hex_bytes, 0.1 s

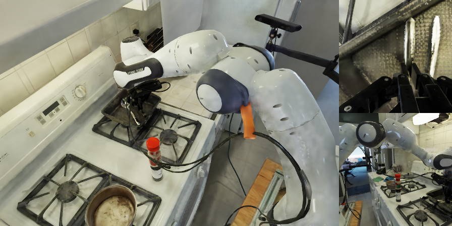R -144 728 755, 1 100 -2, -85 -1 -53, 12. Camera 783, 0 71 70, 100 0 0

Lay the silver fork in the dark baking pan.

806808826800800800FFF
